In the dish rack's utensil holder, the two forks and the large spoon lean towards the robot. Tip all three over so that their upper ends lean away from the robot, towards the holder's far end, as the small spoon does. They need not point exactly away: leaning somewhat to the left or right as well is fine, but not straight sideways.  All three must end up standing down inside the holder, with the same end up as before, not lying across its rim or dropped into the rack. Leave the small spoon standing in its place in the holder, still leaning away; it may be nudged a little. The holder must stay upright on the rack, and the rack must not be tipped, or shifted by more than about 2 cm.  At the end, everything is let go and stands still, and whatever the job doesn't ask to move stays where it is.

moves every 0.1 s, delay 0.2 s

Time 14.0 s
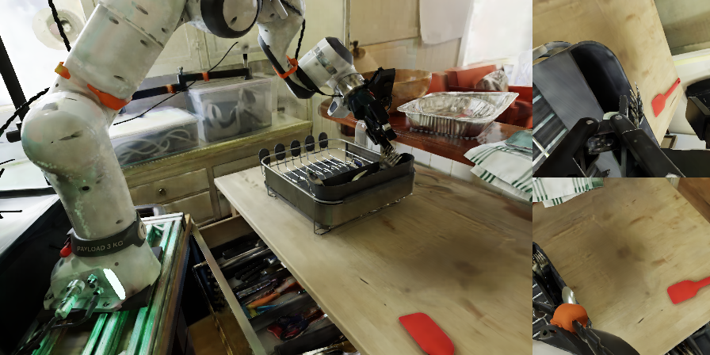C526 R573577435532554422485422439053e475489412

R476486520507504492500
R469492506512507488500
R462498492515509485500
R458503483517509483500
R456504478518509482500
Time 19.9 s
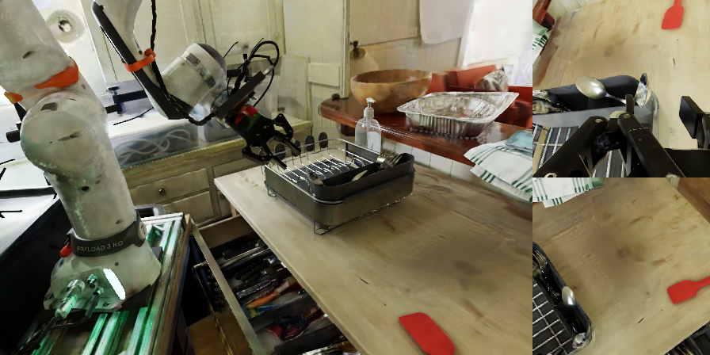C526 R511574415569554452428547449042e414451385

R518519491
R516515493
R512510494
R510507495
R508505495
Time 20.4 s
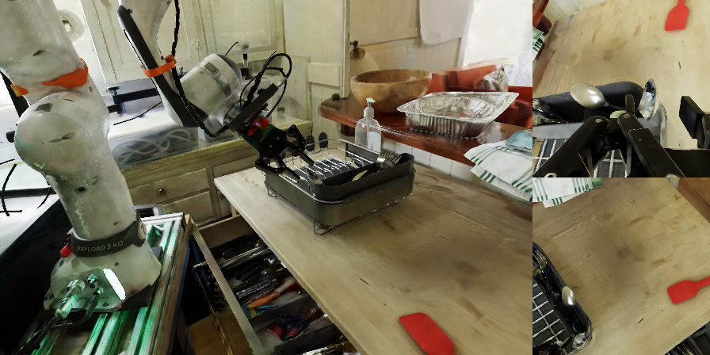C526 R518580412568553450427547450042e424452388

R507504494
R507504494
R507504494
R506504495
R504503496
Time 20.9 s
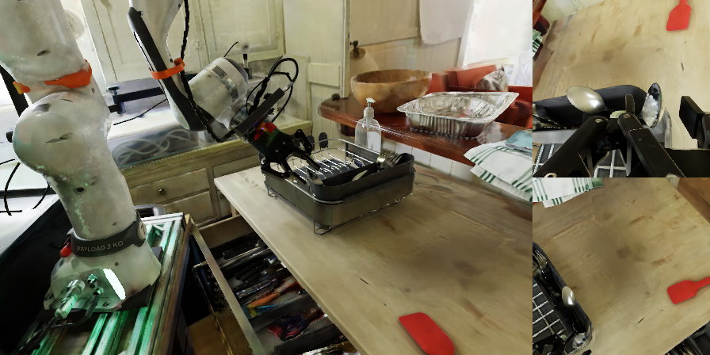C526 R521582410568553449427547450042e428453389

R502501498
R500500499499500500460
R500499499499500500460
R500499499499500500460
R500499499499500500469
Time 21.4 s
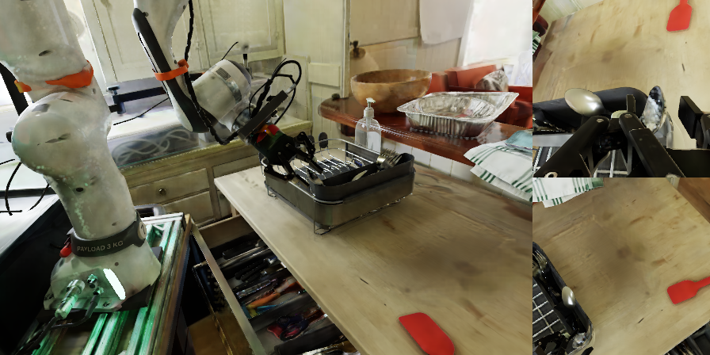C526 R522583409568553449427547450032e429453389

R500499499499500500477
R500499500500500500486
R500499500500500500491
R500499500500500500491
R499499501500500500491
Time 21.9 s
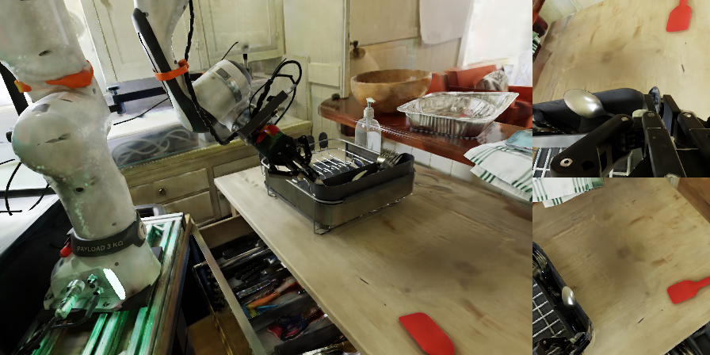C526 R522583409568553449427547451010e430453389

hold
hold
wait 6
R501495501498500503491
R503490502497500506491
R507483506493500512491
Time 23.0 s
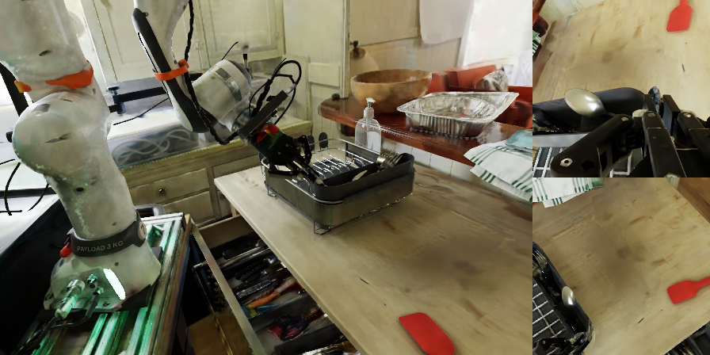C526 R522583409568553449427547450010e429453389

R510476509491500517491
R514475511489499520491
R516477512489499522491
R517482512489499523491
R517487513488499525491
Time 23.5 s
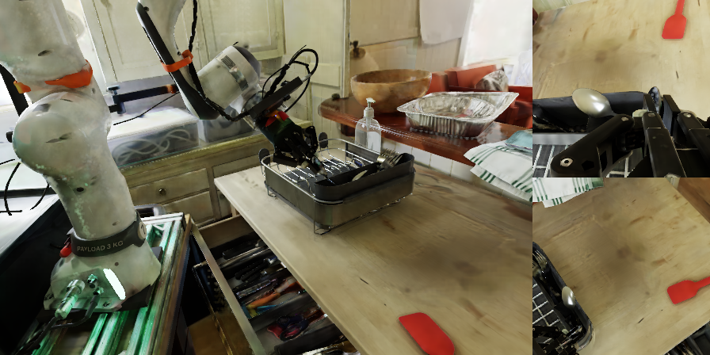C526 R526576412558558443420527446010e430453389

R519493514488499526491
R520498515489499526491
R522503515490499526491
R524505515490499527491
R525507514490500527491
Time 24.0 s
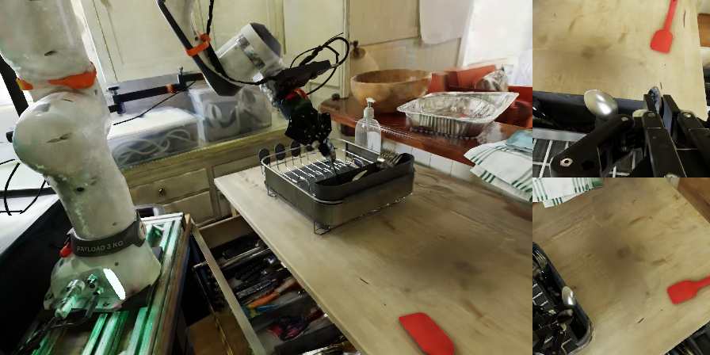C526 R532569416542563435418496443010e436455391

R525509515490500527491
R525513515491500527491
R525516515491500527491
R525519515491500527491
R524520514492501526491
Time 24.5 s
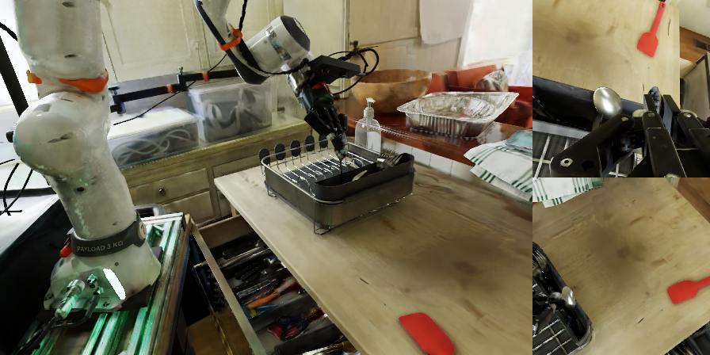C526 R540569419525563426424465445010e451462397

R519518513495501521491
R516517512496501518491
R514515510496501516491
R511513509497501515491
R510512508497502514491
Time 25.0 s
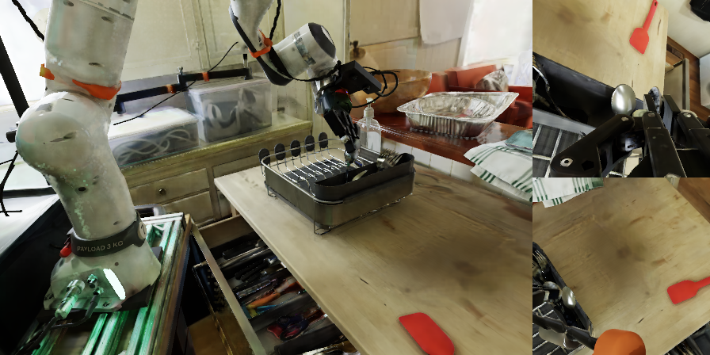C526 R546574421511559420436443449010e465473403

R508511507499502511491
R508511506499502510491
R507511506499501510491
R507511505498501511491
R505510505499501509491
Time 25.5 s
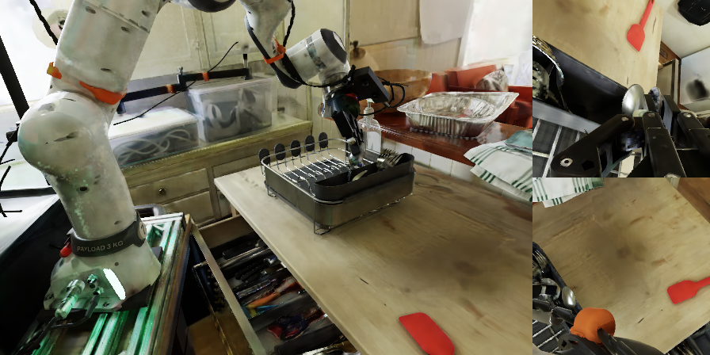C526 R549576423504557418442434452009e471480406

R504509504500501507491
R502507503501502505491
R501504502501502504491
R501503502501501503491
R500503502501501503491
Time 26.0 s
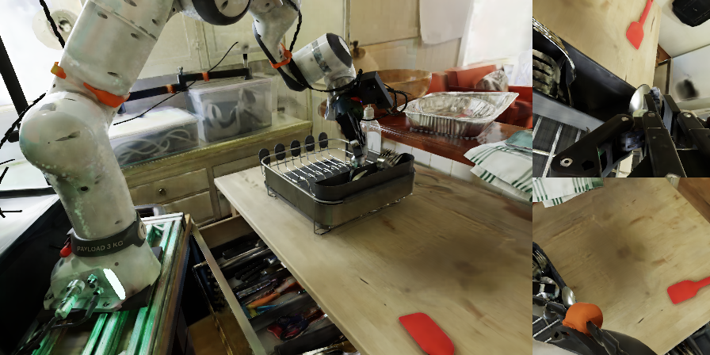C526 R550578423501555417446430453009e474484408

R500503501
R500503501
R500502500
hold
hold
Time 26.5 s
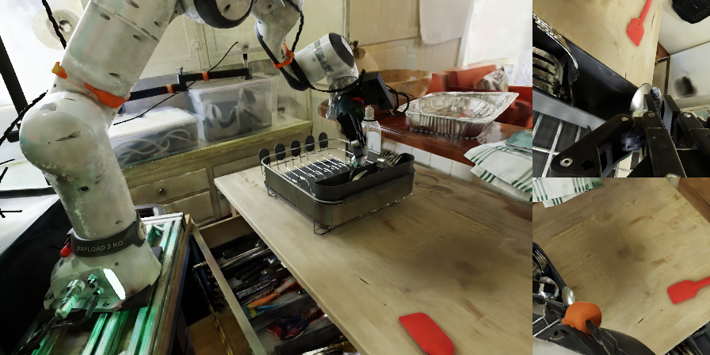C526 R551578424499556417448429453009e474485409

hold
hold
R499500501500500500540
R499500500500500500540
R499500500500500500539
R500499499500500500531
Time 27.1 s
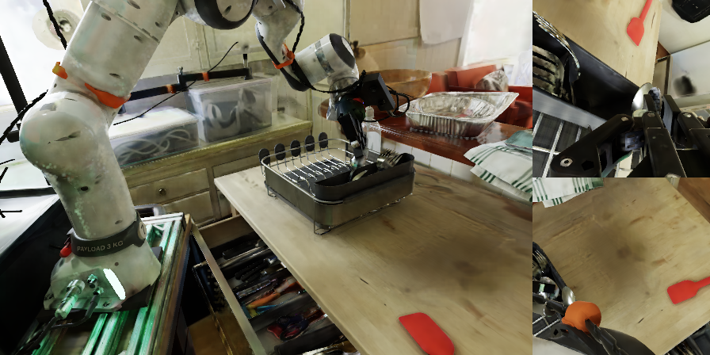C526 R550579424499556417448429453018e475486409

R501499499500500500523
R501499498500500500514
R501500498500500500506
hold
hold
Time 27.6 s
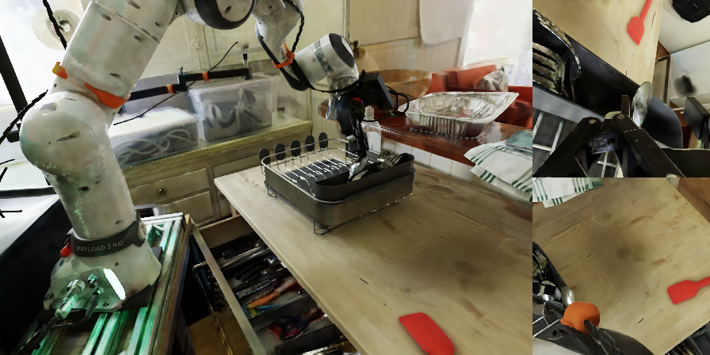C526 R550579424499556417448429453049e475486409

hold
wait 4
R501492512
R502485525
R501469531500500499514
R499459535500500500514
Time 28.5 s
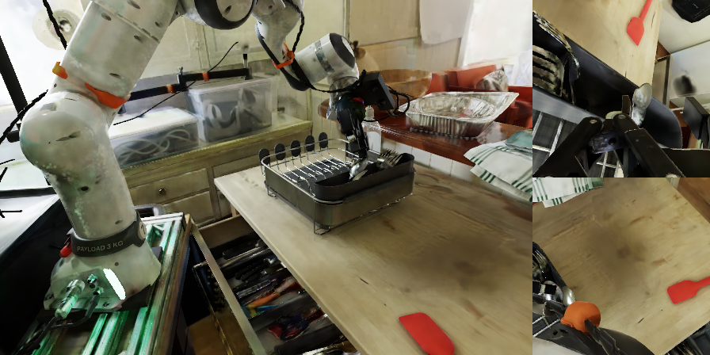C526 R551577425499556417448429453049e474486410

R497447529500500500534
R496439522501501500526
R497455513501501500522
R498472507501501500517
R498489503501501501509
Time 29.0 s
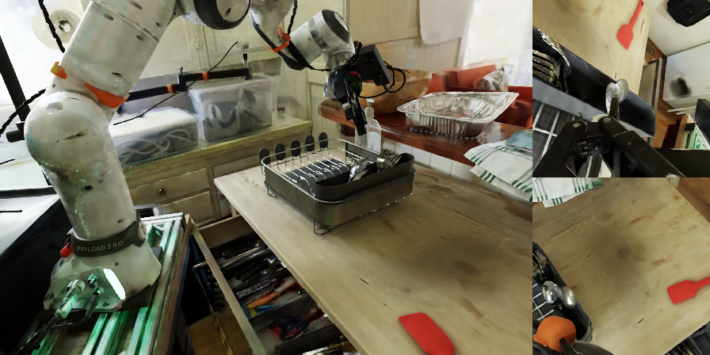C526 R551559434500555417447429453076e472485413

R498499502
R497501502
R498501502
R499501502
R499501502
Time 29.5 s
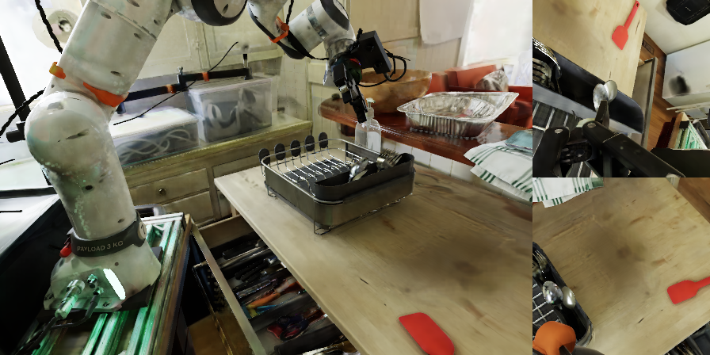C526 R550556434499556417448429453085e471484413

R500501502
hold
hold
hold
hold
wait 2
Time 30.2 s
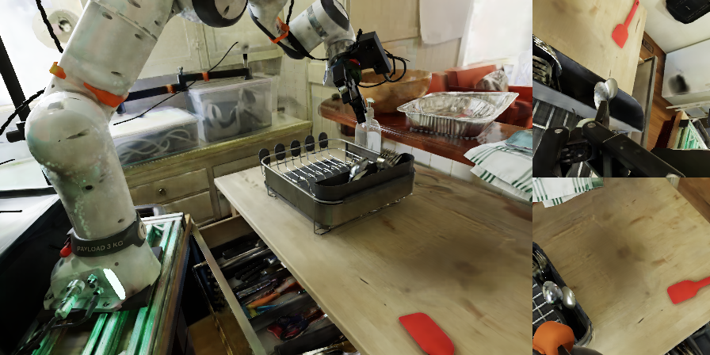C526 R550556435498556417448429453085e471485414

hold
hold
hold
hold
hold
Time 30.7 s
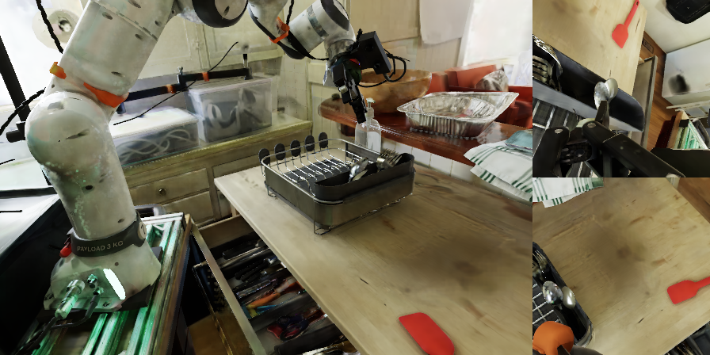C526 R550556435498556417448429453085e471485414

hold
hold
hold
hold
hold
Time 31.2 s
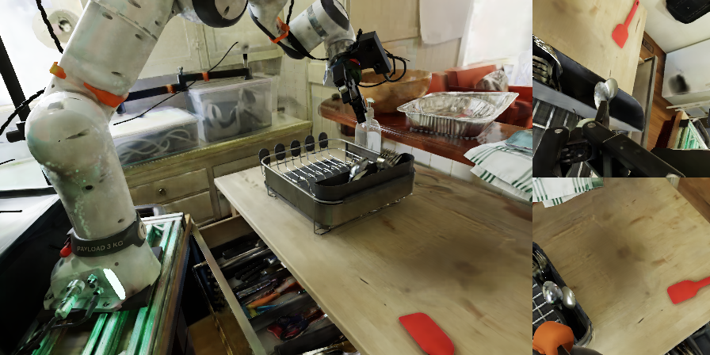C526 R550556435498556417448429453085e471485414

hold
hold
hold
hold
hold
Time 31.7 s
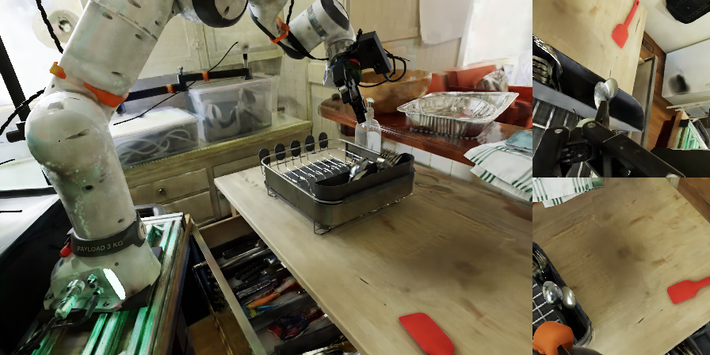C526 R550556435498556417448429453085e471485414

done
